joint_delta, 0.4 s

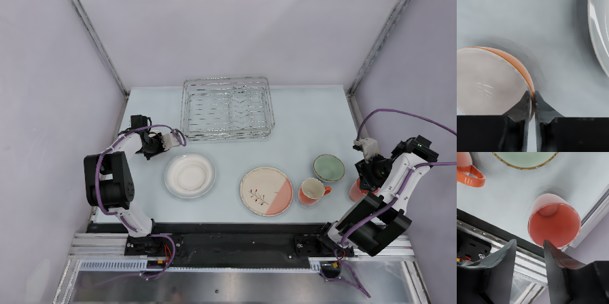R joints -44 75 68 -76 -21 -73, 179 -436 158, 32 19 -93, 50 -86 0, 34. L joints 7 99 61 -31 15 77, 372 341 48, 39 -22 -90, -89 -33 -30, 5. Camera -176 11 955, 52 2 -86, 1 -100 -2

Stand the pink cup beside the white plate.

R503492459533500504499 L497477527451499496495
